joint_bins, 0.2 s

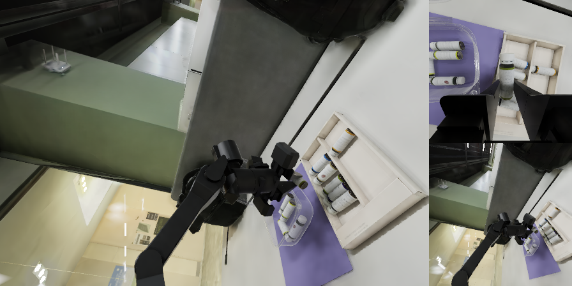R joints -6 143 119 -47 -4 -20, 552 -50 94, 32 3 -95, 24 -97 5, 19. Camera 195 -382 390, 78 61 -13, 5 -28 -96

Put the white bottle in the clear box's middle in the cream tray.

114 133 127 142 122 39 38
